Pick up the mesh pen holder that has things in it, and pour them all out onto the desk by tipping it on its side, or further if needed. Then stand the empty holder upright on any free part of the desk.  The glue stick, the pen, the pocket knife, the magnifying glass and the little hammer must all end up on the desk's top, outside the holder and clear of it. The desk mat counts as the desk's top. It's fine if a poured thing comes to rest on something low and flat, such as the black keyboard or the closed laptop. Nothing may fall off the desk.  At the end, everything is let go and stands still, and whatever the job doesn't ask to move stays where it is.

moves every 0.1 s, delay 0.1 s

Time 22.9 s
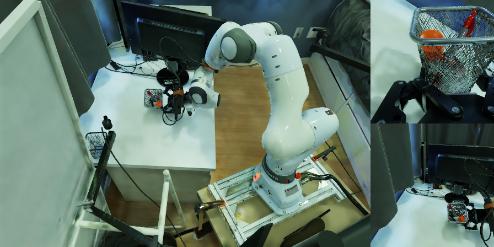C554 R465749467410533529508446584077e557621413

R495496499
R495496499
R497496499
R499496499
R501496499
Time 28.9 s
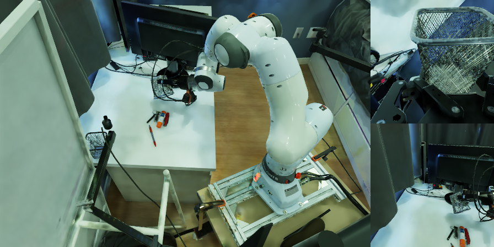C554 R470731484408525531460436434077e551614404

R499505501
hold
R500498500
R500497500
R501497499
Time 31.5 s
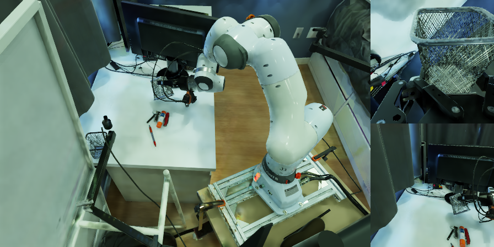C554 R471732484408526530461433437077e551615405

R533503493459512511490
R534502492454514513490
R532502492452515514490
R529503491450515515490
R526504491450515515490
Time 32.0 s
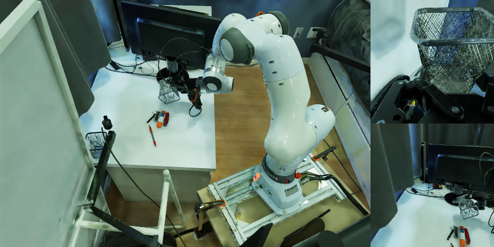C554 R484735482410530530467406493077e557612407

R524506492450516515490
R523507492450517515490
R523509493449517515490
R522510493449517514490
R522512494449518514490
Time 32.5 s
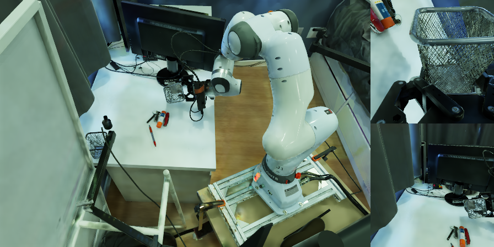C554 R492738479410532530487415551077e563611409

R522514495450518514490
R521517495450519514490
R521521495449519514490
R520529496449519513490
R519536497450519513490
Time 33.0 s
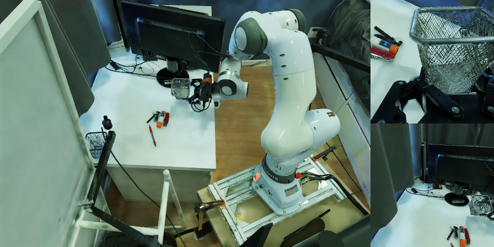C554 R502743476411535529515463591077e569611412

R514540499465514510490
R509542500479509506490
R503537503490504504490
R497531506495502503490
R494521508497501504490
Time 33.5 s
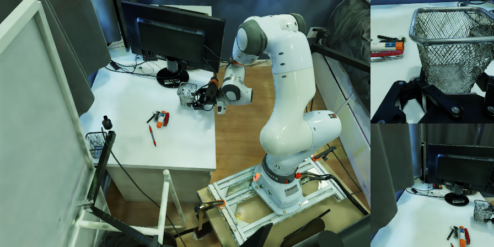C554 R508755473412539529530498595077e572616416

R492513509499501504490
R493507509499501504490
R493504509499501504490
R494503508500501504490
R495504508500501504490
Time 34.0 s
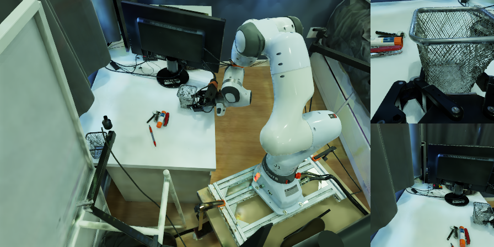C554 R508758473412539528530499595077e572620418

R496504507500501503490
R498505505
R498504502
R499502500
hold
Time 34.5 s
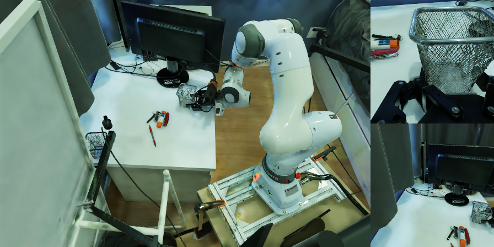C554 R507759475411536529532500595077e573622420

hold
hold
R500501498500499499514
R500501498500499499512
R500501498500499499512
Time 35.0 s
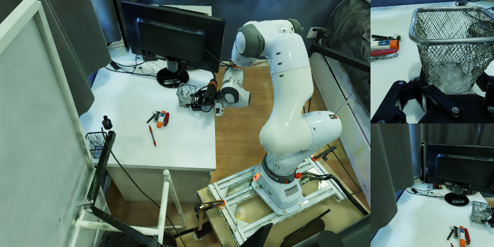C554 R507759475411536529531500595083e573622420

R501501499500500499506
R501500499
hold
hold
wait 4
R508499497
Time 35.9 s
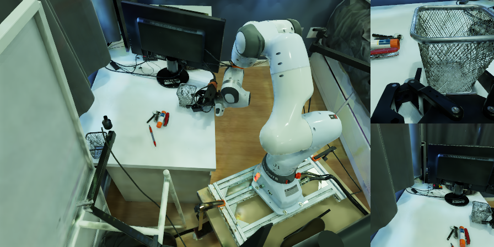C554 R507759475411536529531500595088e573622420

R516499495
R532497490
R547494486
R559488482
R565482480501500503500
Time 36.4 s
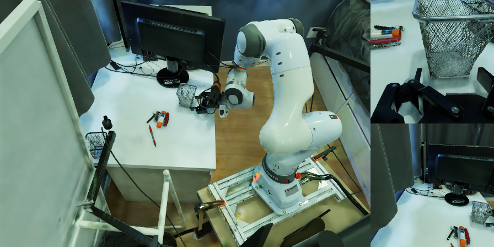C554 R515762472412539528531501595088e575622420

R556480482502500504500
R544480484502500504500
R524482489502500504500
R509485492502500503500
R500486495502499503500
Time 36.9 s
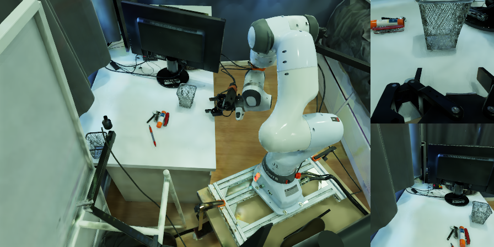C554 R533760468413539529532501595088e583618420

R497487496502499503500
R498488497502499503500
R498489497502499503500
R499491497
R501493499
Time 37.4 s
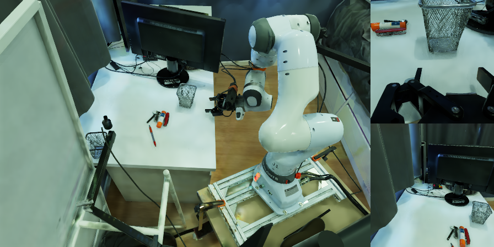C554 R532758467412537529531500595088e583617420

R502496500
R503498501
R502500501
hold
hold
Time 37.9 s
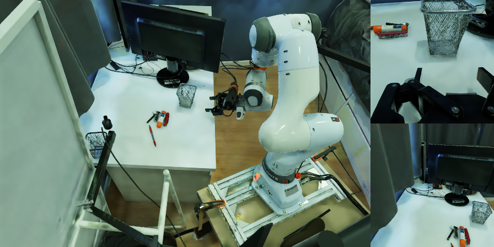C554 R533756466411536529531500595088e584616419

hold
hold
hold
hold
hold
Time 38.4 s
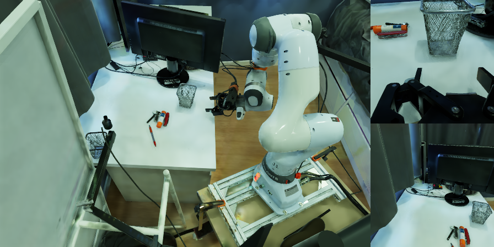C554 R533756466411536529531500595088e584616419

hold
hold
hold
hold
hold
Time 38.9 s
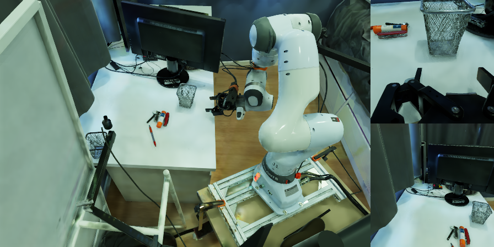C554 R533756466411536529531500595088e584616419

hold
hold
hold
hold
hold
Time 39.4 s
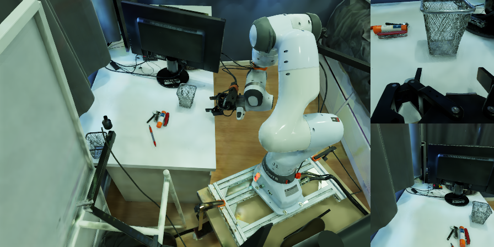C554 R533756466411536529531500595088e584616419

done
